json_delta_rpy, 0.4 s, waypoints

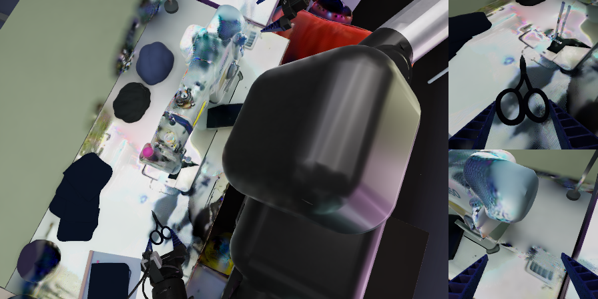R 246 -520 198, 71 38 -60, 49 -87 2, 103. L 266 266 86, 60 -56 -57, -69 -73 -1, 73. Camera 133 57 899, 7 -16 -98, -92 -39 0

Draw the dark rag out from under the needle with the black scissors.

{"left": {"position": {"x": 53.0, "y": -5.3, "z": 3.1}, "rotation": {"roll": -2.0, "pitch": -9.0, "yaw": -3.8}, "grip": 0.32}}
